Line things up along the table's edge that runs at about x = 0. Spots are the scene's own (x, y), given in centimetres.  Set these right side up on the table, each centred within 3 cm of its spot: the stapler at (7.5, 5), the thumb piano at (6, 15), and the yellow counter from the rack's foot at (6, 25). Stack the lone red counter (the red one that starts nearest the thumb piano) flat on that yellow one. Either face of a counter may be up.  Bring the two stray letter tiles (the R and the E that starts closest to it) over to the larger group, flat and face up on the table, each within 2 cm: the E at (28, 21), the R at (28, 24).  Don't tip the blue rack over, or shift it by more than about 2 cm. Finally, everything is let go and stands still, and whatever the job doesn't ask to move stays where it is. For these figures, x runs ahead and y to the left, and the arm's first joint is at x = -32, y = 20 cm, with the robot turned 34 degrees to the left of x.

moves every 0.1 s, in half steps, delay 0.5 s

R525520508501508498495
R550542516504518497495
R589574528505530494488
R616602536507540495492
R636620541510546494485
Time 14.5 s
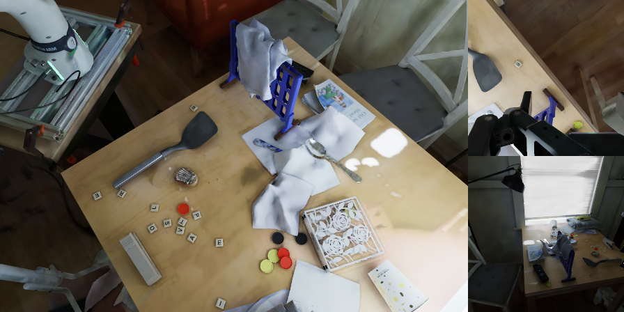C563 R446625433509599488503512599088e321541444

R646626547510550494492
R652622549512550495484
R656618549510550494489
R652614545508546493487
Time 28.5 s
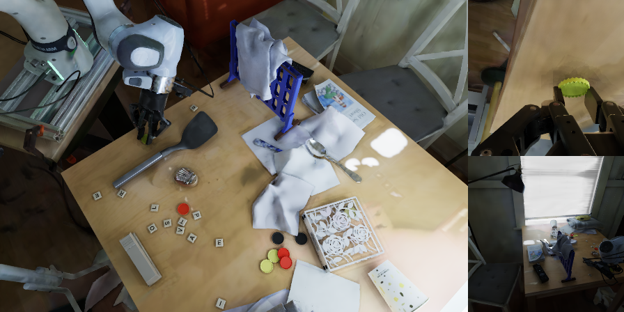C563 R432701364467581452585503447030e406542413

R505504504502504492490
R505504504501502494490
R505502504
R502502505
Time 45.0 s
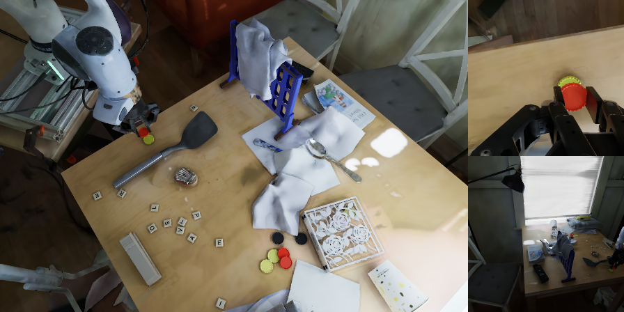C563 R433694368500600502589500546031e383535407

R510502494
R507504495
R502502496
R500502500
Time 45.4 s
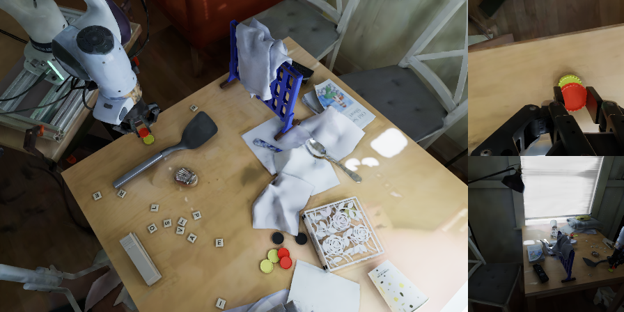C563 R433694368499600501589500546031e383535407

hold
hold
hold
hold
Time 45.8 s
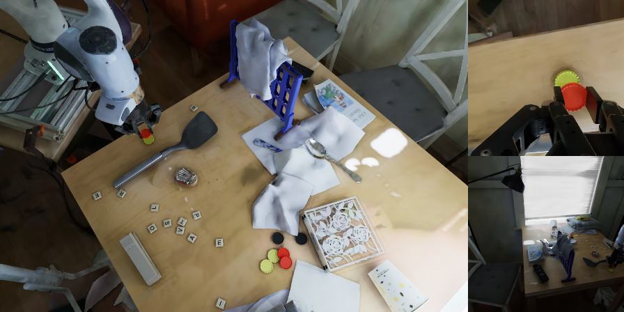C563 R435694367500600500589500546031e384535406

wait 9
R496510505
R495522506
R495530506
R497536507
R501534503
R506530501
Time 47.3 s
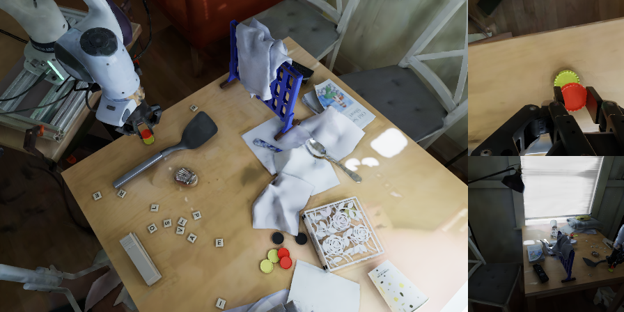C563 R435695367500600501589500546031e384536405

R508524497
R511522496
R512518495
R512518495
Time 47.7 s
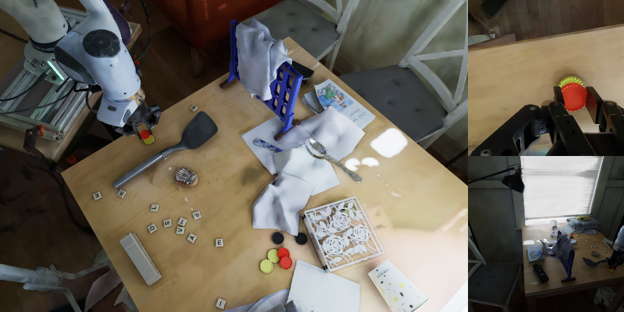C563 R433698368497600501588502547031e385536404

R512516495
R512516495
R512516495
R512516495
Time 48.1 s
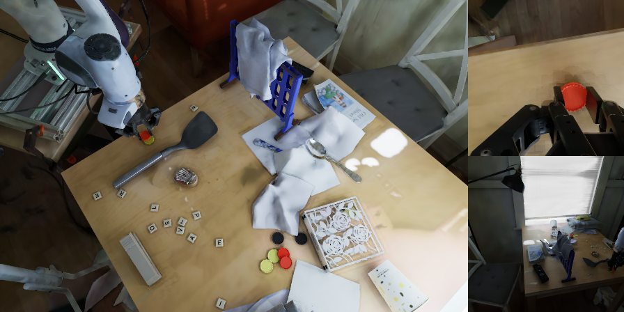C563 R432700368497600501588502547031e386537402

R512514495
R511512496
R511512496
R511510496
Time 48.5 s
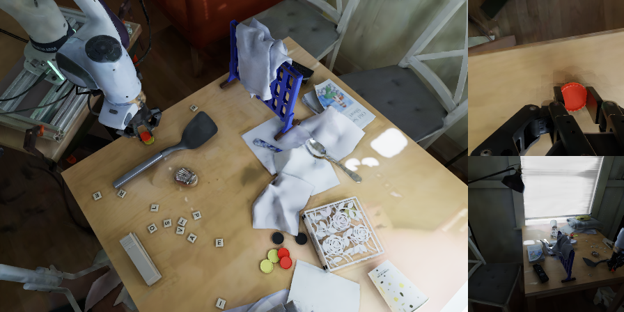C563 R432700368497600501588502547031e387538401

R509510495
R506508496
R504504497
hold
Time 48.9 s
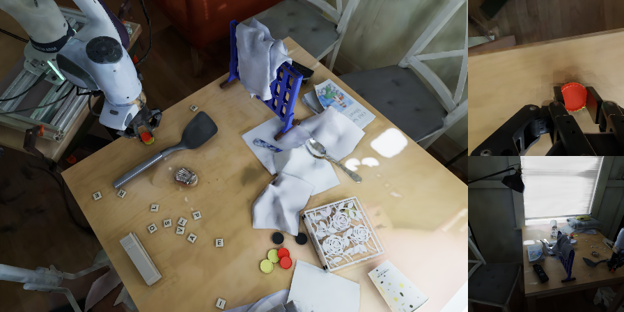C563 R433701368498600501588502547031e388539400

hold
hold
hold
R499498502500498500517
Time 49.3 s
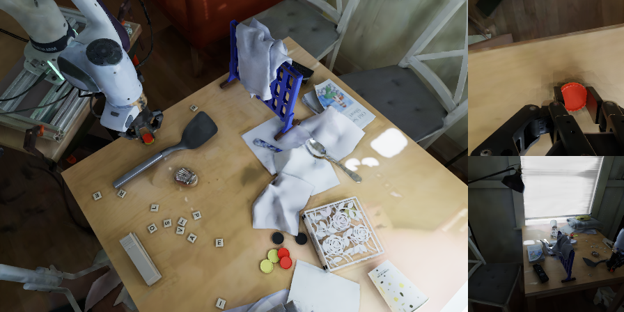C563 R434702368499600501589500546031e388539399

R499494502500498500517
R499494502500498500517
R499494502500498500511
R499472502
R500450500
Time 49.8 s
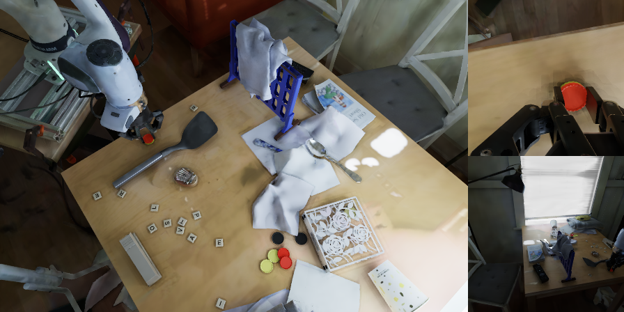C563 R434702368499600501589500546031e389540399

R519426474500486500500
R534406448498472504500
R558418417498456504511
R577438397500446504511
